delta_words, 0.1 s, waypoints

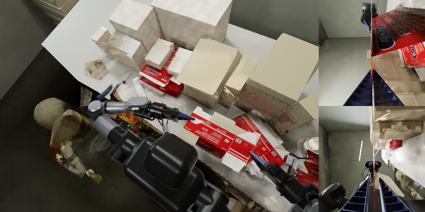R 216 881 48, -61 1 79, 0 100 -1, 22. L -29 882 214, 93 0 -36, 0 100 0, 5. Camera 1176, -22 92 32, 97 23 0

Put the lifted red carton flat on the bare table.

R right 5 up 5 away 15 ccw 4 open 19 L left 1 down 1 tipaway 0 close 5
